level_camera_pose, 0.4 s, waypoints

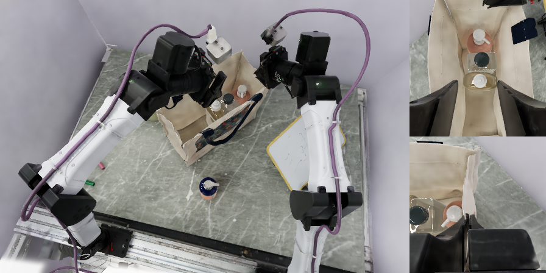R 152 567 431, -54 49 69, 79 0 62, 5. L 13 518 351, 68 54 50, 59 2 -81, 55. Camera 811, -2 93 36, 100 2 0
R538642358446549569579500562005 L503630338568554550559502419055

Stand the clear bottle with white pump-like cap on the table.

R538642358446549569579500562000 L508650340568550553560502420054
